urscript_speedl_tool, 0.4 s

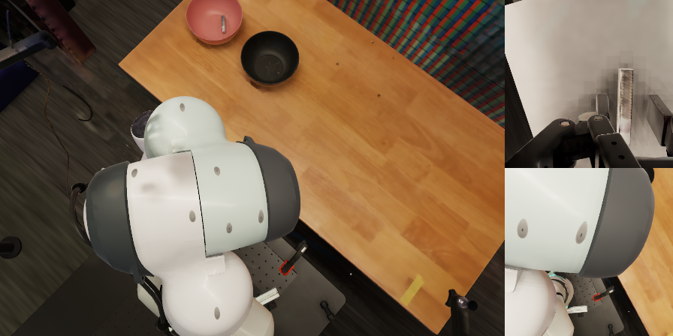R -180 1017 170, 10 98 -18, -86 -1 -52, 30. Camera 1006, 0 98 20, 100 0 0

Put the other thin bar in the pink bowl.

speedl(in_tool([-0.001, 0.002, 0.003, -0.01, 0.00, 0.00]), a=5)
rq_move(255)
